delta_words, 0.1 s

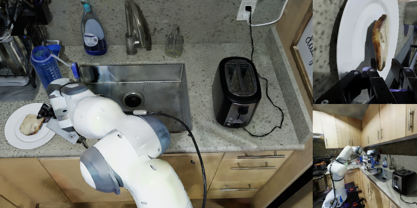R -461 1046 637, -82 54 16, -54 -84 10, 26. Camera 1096, 0 83 56, 100 0 0

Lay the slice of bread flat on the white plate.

R right 29 up 41 near 9 cw 1 tipleft 1 open 36
